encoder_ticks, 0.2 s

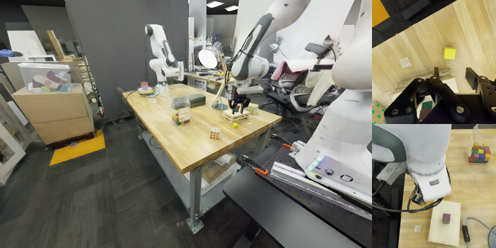R joints -18 17 0 -142 0 156 11, 441 -148 104, -5 1 -100, 52 86 -1, 50. Camera 14 572 461, 71 -51 -49, -59 -81 -3
1841,2237,2046,436,2048,3818,2176,50

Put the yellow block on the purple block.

1854,2233,2042,399,2049,3875,2208,51
